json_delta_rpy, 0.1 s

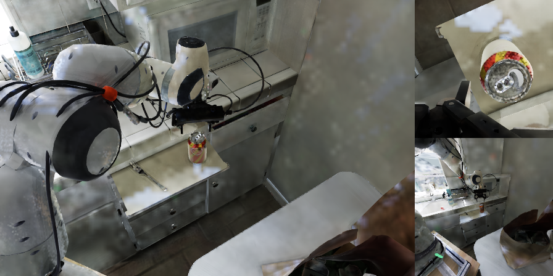R 589 -31 69, -2 0 -100, -48 88 1, 88. Camera -29 -332 880, 58 24 -78, 39 -92 0

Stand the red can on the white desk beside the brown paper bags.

{"arm": {"position": {"x": 2.2, "y": 0.9, "z": -6.9}}}
